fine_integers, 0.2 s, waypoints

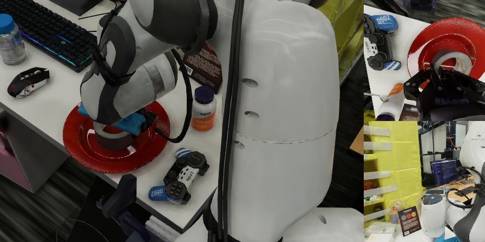R 254 440 33, 0 0 -100, -17 98 0, 16. Camera -229 -17 875, 53 35 -77, 56 -83 1
25404,44049,3278,-2734,31253,24,1598

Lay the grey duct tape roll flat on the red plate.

25404,44049,3278,-2734,31253,24,5544
